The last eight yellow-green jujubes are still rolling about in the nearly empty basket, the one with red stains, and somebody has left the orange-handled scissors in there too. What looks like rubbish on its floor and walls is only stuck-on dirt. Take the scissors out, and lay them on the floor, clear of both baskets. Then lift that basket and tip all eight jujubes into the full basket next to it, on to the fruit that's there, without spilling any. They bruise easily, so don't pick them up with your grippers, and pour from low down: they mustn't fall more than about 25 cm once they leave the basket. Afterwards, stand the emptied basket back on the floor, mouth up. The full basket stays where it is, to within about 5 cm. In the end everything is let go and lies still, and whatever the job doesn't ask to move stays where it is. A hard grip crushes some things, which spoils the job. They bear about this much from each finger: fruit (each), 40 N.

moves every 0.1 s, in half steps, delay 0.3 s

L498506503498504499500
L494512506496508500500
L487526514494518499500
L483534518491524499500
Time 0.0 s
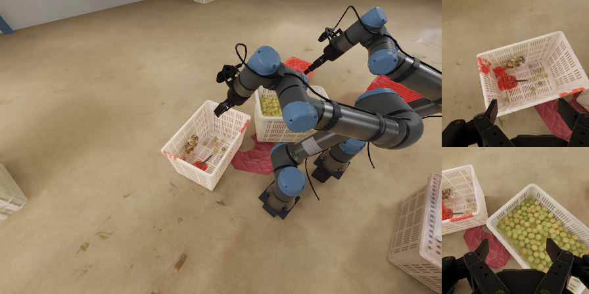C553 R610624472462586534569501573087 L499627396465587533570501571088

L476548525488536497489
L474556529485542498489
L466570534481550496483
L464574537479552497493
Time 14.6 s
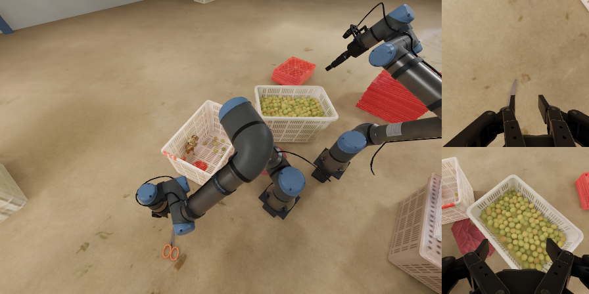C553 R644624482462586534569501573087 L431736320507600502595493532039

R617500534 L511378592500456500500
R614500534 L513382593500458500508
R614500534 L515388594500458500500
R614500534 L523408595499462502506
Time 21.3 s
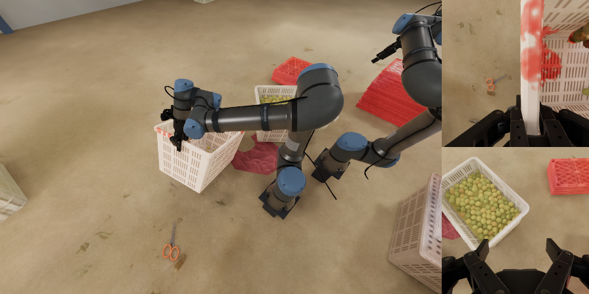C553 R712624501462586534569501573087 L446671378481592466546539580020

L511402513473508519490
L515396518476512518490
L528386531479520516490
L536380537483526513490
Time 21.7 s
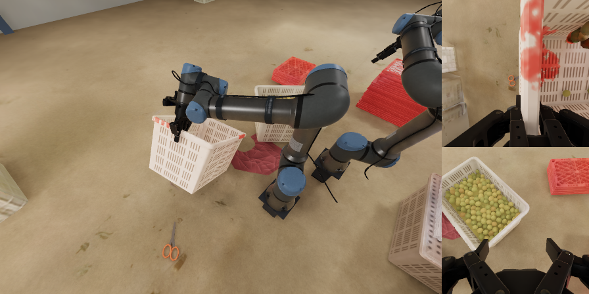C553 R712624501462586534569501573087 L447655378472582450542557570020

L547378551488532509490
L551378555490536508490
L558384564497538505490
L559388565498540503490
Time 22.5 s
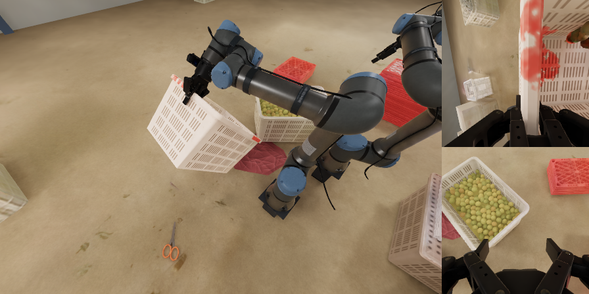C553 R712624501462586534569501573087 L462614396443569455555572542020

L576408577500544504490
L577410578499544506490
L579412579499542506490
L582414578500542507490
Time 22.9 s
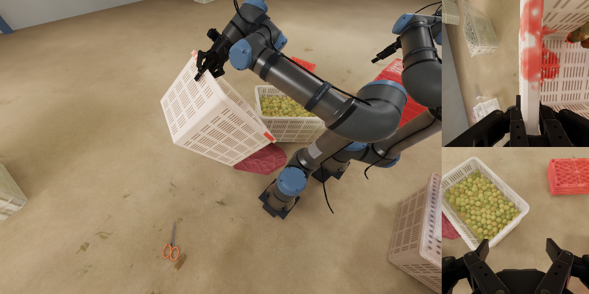C553 R712624501462586534569501573087 L475596409433569473564573525020

L587418581501542510490
L589420582501544510490
L591424583502542513490
L592426584503542511490
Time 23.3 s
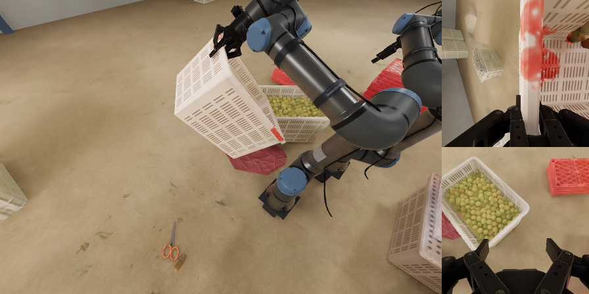C553 R712624501462586534569501573087 L490581424425566492566575506020

L596434586503542511490
L597434584503542511490
L600442586505540512490
L602446587506540510490
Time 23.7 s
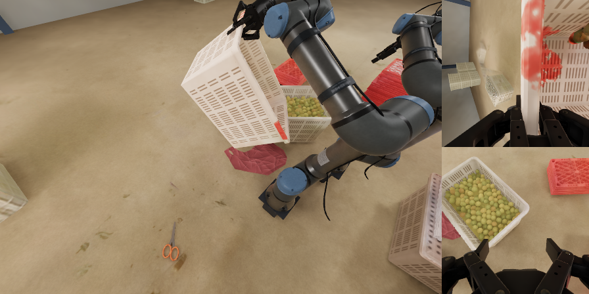C553 R712624501462586534569501573087 L504569437422561511561579491020

L605452587506540510490
L607456586504542509490
L610464585505540507490
L612468586506540506490
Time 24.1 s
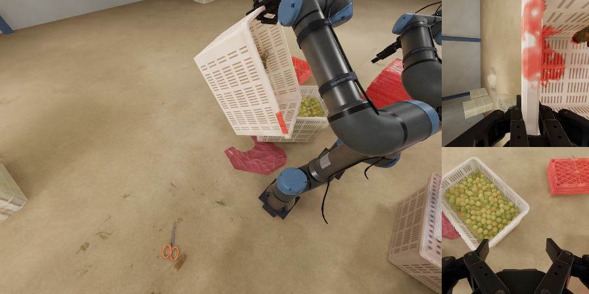C553 R712624501462586534569501573087 L525557455424555536550584477019

L614476587506540506490
L615478585506542506490
L617484585507540504490
L618488583507540504490
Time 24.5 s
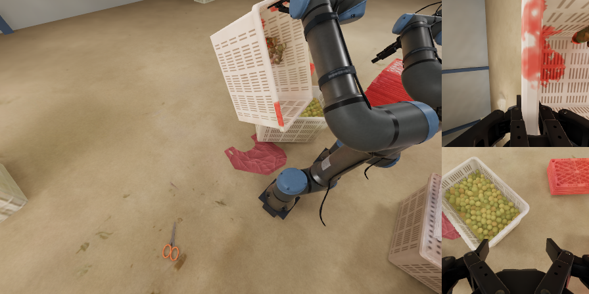C553 R712624501462586534569501573087 L545552472434550556538586467019

L618494583507540504490
L617496582509540505490
L619500581510540503490
L620502580510540503490
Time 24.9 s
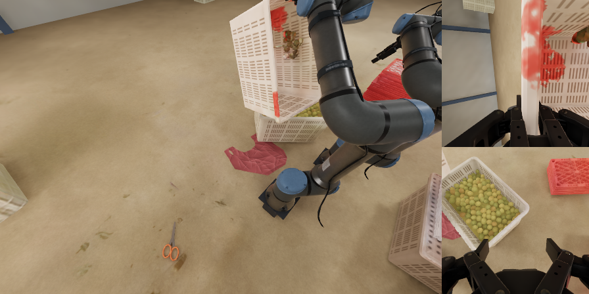C553 R712624501462586534569501573087 L566550487449546573526589462019

L621508575510540503490
L617510573512540503490
L611514565515536502490
L602516559515534502490
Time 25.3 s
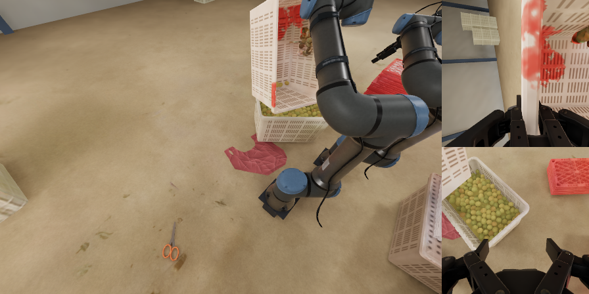C553 R712624501462586534569501573087 L588551503469541586514591461019

L588518547517528503490
L579518539517526503490
L561518526518522501490
L552518519519520499490
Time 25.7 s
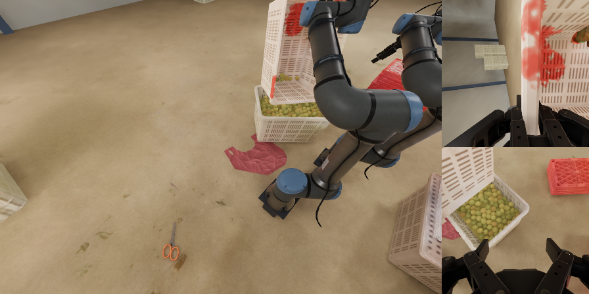C553 R712624501462586534569501573087 L608554515489533594504594467019

L539516509522514499490
L532516505522512499490
L525512501519510499490
L519510499517508498490
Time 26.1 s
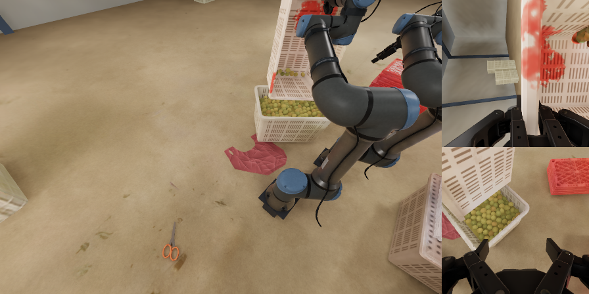C553 R712624501462586534569501573087 L619558520502522597500597478019

L512504500513504498490
L508502498510502499490
L505500499
L504498498
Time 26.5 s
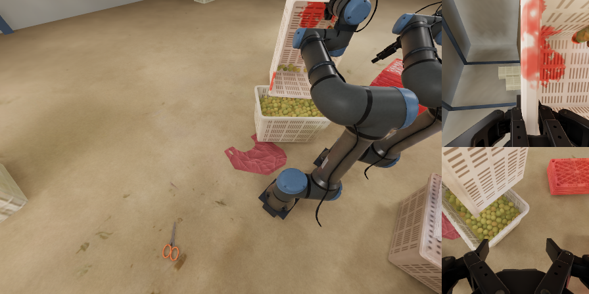C553 R712624501462586534569501573087 L623560520508511599499599489019

L501496498
L502494497
L499494497
L499496497
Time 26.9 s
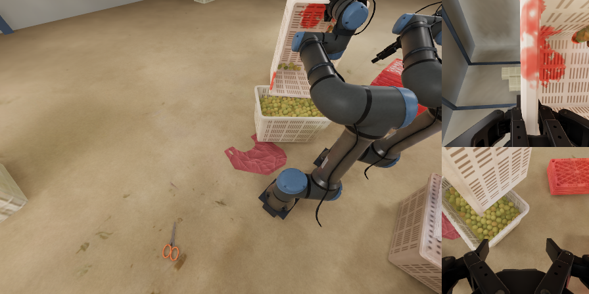C553 R712624501462586534569501573087 L624561520508508599499600492019

L499496497
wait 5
L501500498
L499500497504500500490
L497502494510500499490
L496502491514500499490
L494506487515500497490
L493504484517500498490
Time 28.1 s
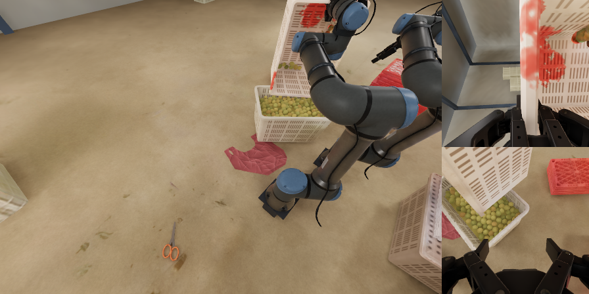C553 R712624501462586534569501573087 L624560520508506599500600494019

L493508480517500498490
L494506478519500499490
L494508475516500500490
L493508473516500500490
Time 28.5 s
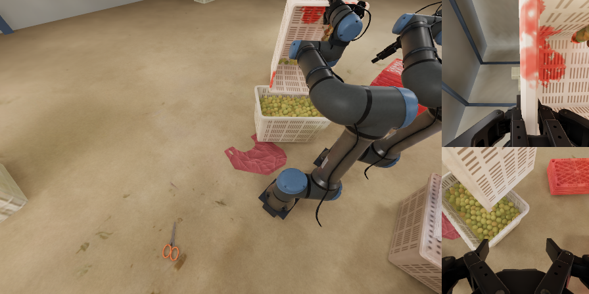C553 R712624501462586534569501573087 L623561517509496600501600504019

L494512471513500498490
L495508465515500497490
L494508462514500499490
L495510458514500499490
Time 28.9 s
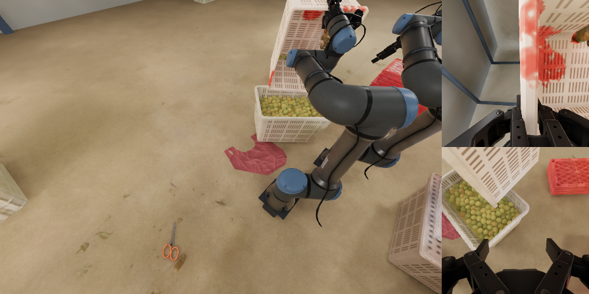C553 R712624501462586534569501573087 L622563512509485599501599515019

L494510455514500499490
L493510452514500499490
L494510450514500499490
L494512450514500499490
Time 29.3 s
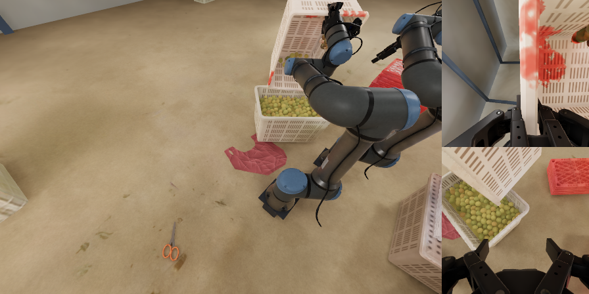C553 R712624501462586534569501573087 L622565505509476597502597524019

L495514449515500497490
L494516448514500499490
L494518448514500499490
L494518448514500499490
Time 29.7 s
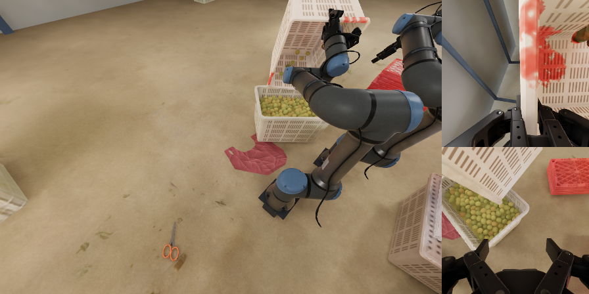C553 R712624501462586534569501573087 L621567496508467594503594533019

L496518447514500499490
L495520446514500499490
L495522446514500499490
L494524448515500497490
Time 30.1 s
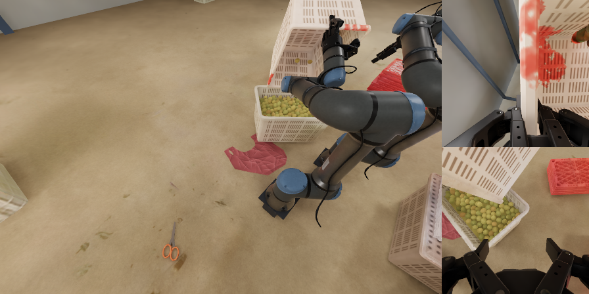C553 R712624501462586534569501573087 L620570486508458590504591542019

L494524448515500497490
L494526448514500499490
L494530450514500499490
L494532450513500498490
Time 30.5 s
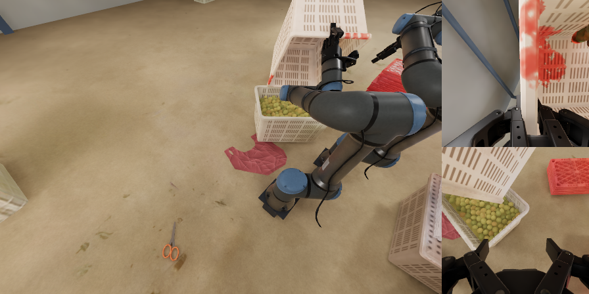C553 R712624501462586534569501573087 L619573476508449586505586550019

L494532450513500498490
L493534452513498498490
L495530458513498498490
L496530463512500500490
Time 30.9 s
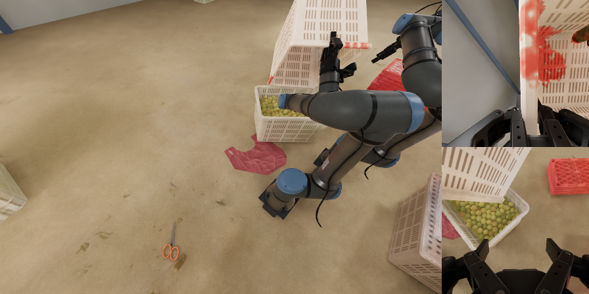C553 R712624501462586534569501573087 L618578466507441581506581558019

L499522474507500500490
L498516483
L499508495
L498504499
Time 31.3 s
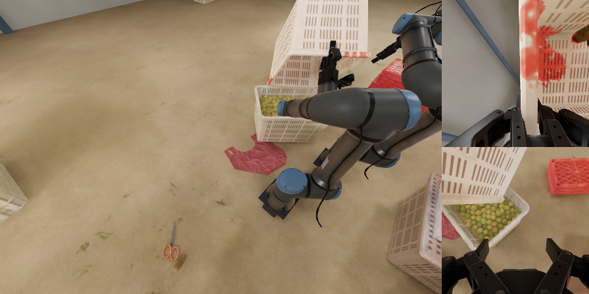C553 R712624501462586534569501573087 L617583458507435576506576565019

hold
hold
hold
hold
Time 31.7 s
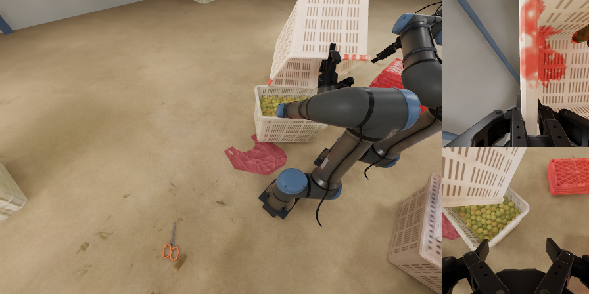C553 R712624501462586534569501573087 L617585456506434575506575565019

L501492514497500501490
L501482526495500501490
L497456549486498501490
L492438565478496501490
L472420576469488501490
L456418579464484502490
L429422563462476501490
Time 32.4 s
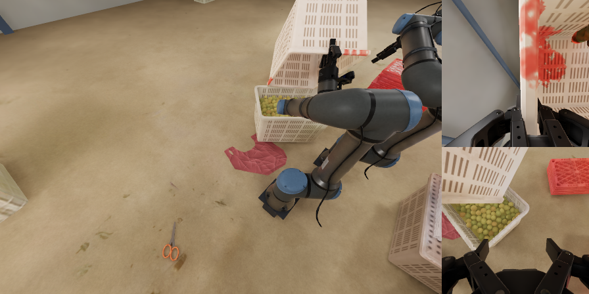C553 R712624501462586534569501573087 L617580463506439579505579561019

L414432547463472499490
L396450523465466496490
L392460511466464494490
L385474498467462493490
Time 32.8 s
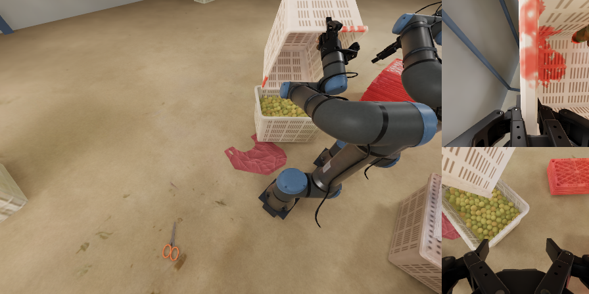C553 R712624501462586534569501573087 L608566476497459591499591541019

L381478493467462493490
L381488486469462489490
L378492482472460488490
L380500476473460487490
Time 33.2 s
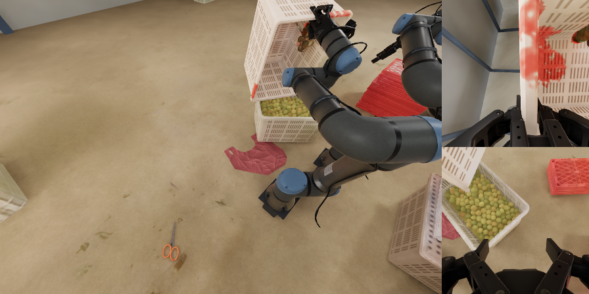C553 R712624501462586534569501573087 L588559478474480595495598519019

L376502474473458487490
L378506471475460483490
L378508471478458482490
L379514469479458481490
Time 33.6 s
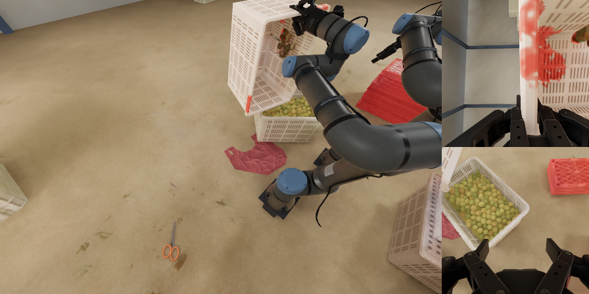C553 R712624501462586534569501573087 L565558475450500587501600500019

L380514467481458482490
L380522467483458478490
L380524467484456477490
L385528467486456476490
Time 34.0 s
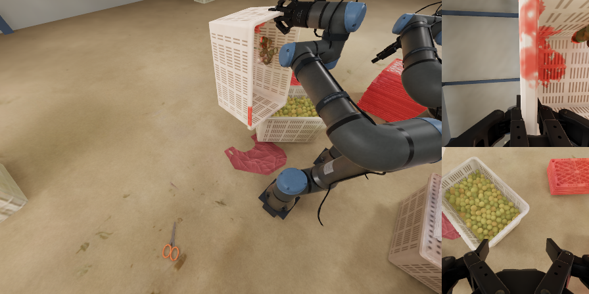C553 R712624501462586534569501573087 L543560469430519569514598487019

L387528467485456478490
L390532466488458477490
L392534467489456475490
L396538467494456475490
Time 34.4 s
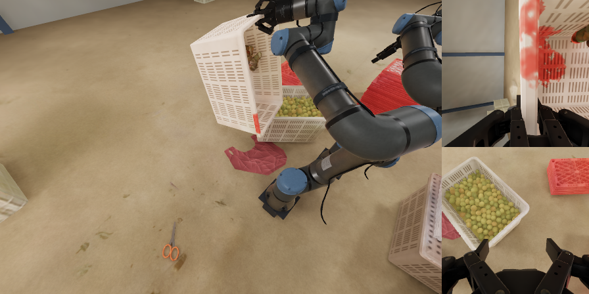C553 R712624501462586534569501573087 L521564463418536545532593483019

L398538468494456475490
L403542469495456476490
L404542470497454477490
L409546473500452479490
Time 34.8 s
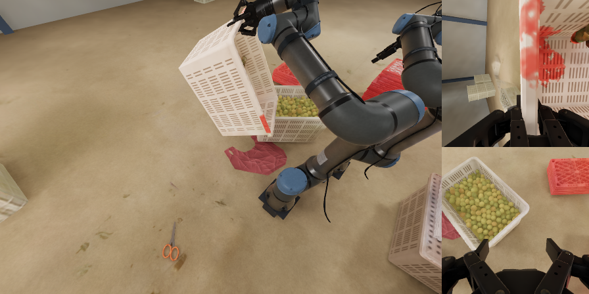C553 R712624501462586534569501573087 L502570457416551519550586489019

L414548473500452479490
L422552475501452482490
L424554476503452483490
L430556480504452486490
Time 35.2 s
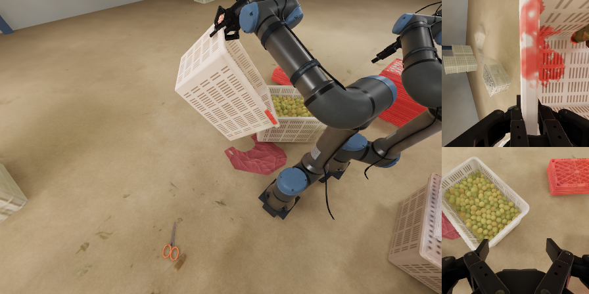C553 R712624501462586534569501573087 L485578451422563495563578505019

L437558482504452486490
L448564486505452487490
L452566486507450488490
L466574491507450488490
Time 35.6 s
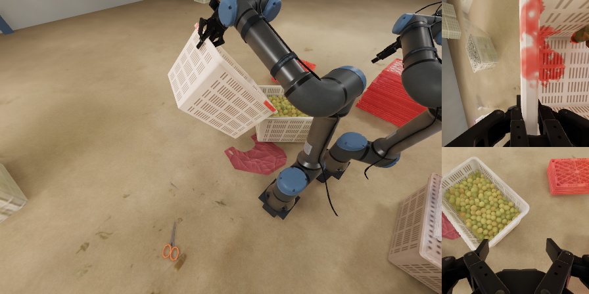C553 R712624501462586534569501573087 L472587447434571474566571527019

L474578494506450490490
L488590500507452492490
L497596505506450494490
L516608512506450494490
